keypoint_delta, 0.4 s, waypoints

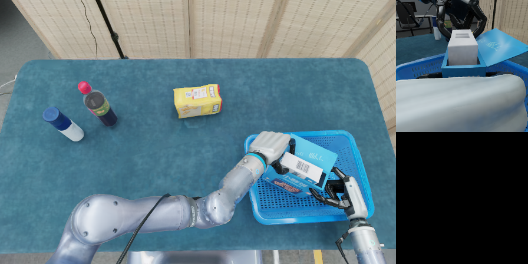R 336 698 124, -87 9 49, 49 4 87, 51, tips -14 90 121, -28 133 141, -30 78 90, -45 81 82, -56 79 62. L 255 663 168, 74 56 -36, 44 0 90, 37, tips 9 91 118, 28 125 140, 27 77 85, 41 83 72, 57 79 64. Camera 838, 1 93 36, 100 -1 0

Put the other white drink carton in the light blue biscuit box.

R500500500524501541477498458t500500501i500500500 L500499500509498519493500485t501498503i500505501
